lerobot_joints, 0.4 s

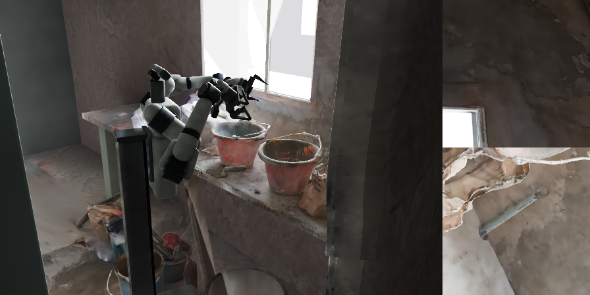R joints 41 76 125 -136 32 -36 -90, 280 -242 442, 77 6 -63, 28 86 43, 89. L joints -48 67 -29 -100 7 -21 -33, 584 202 402, 68 -65 -35, -44 2 -90, 89. Camera -366 -1569 827, 35 87 -34, 93 -38 0
{"right_j1.pos": 41.4, "right_j2.pos": 75.9, "right_j3.pos": 125.3, "right_j4.pos": -136.5, "right_j5.pos": 32.2, "right_j6.pos": -36.2, "right_j7.pos": -90.4, "right_grip.pos": 99, "left_j1.pos": -48.2, "left_j2.pos": 67.4, "left_j3.pos": -28.8, "left_j4.pos": -99.5, "left_j5.pos": 7.4, "left_j6.pos": -20.9, "left_j7.pos": -33.2, "left_grip.pos": 99}

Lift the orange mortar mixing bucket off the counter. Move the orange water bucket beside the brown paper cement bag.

{"right_j1.pos": 41.4, "right_j2.pos": 75.9, "right_j3.pos": 125.3, "right_j4.pos": -136.5, "right_j5.pos": 32.2, "right_j6.pos": -36.2, "right_j7.pos": -90.4, "right_grip.pos": 99, "left_j1.pos": -59.2, "left_j2.pos": 66.4, "left_j3.pos": -47.2, "left_j4.pos": -95.0, "left_j5.pos": 3.9, "left_j6.pos": -18.8, "left_j7.pos": -26.1, "left_grip.pos": 99}
